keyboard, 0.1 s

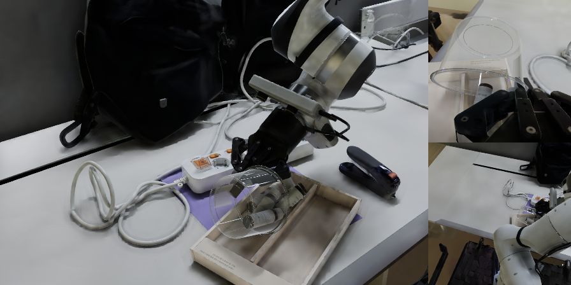R 36 461 561, -64 48 -60, -70 -3 72, 6. Camera 544, 0 55 84, 100 0 0

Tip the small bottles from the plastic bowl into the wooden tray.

> a2 r4 s3 k1 j1 x6
